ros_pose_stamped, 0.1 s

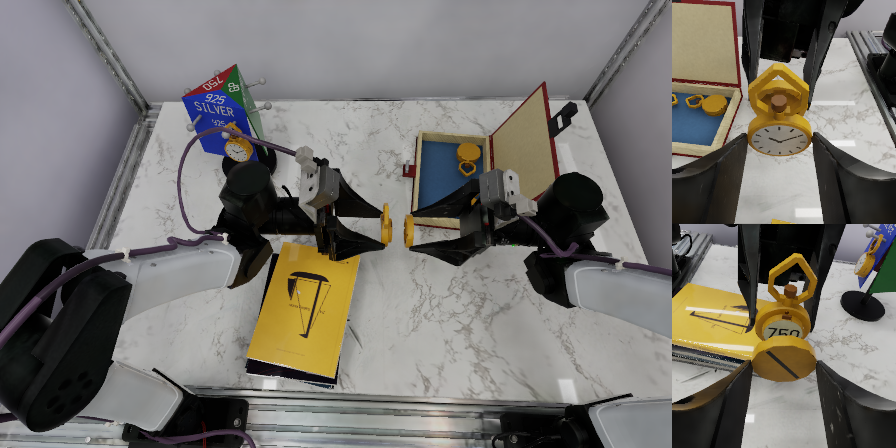R 273 -63 191, 2 100 1, 99 -2 16, 51. L 274 -3 193, 1 -100 0, -100 -1 1, 52. Camera -3 24 704, 48 7 -87, 5 -100 -5
right_pose: {position: {x: 0.2728, y: -0.0632, z: 0.1909}, orientation: {x: -0.460, y: -0.531, z: -0.547, w: 0.455}}
right_gripper: {position: 0.0507}
left_pose: {position: {x: 0.2736, y: -0.0027, z: 0.1935}, orientation: {x: 0.505, y: -0.496, z: 0.499, w: 0.500}}
left_gripper: {position: 0.0516}

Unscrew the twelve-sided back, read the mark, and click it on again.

right_pose: {position: {x: 0.2786, y: -0.0502, z: 0.1958}, orientation: {x: -0.457, y: -0.531, z: -0.554, w: 0.450}}
right_gripper: {position: 0.0383}
left_pose: {position: {x: 0.2736, y: -0.0026, z: 0.1934}, orientation: {x: 0.505, y: -0.496, z: 0.499, w: 0.500}}
left_gripper: {position: 0.0384}
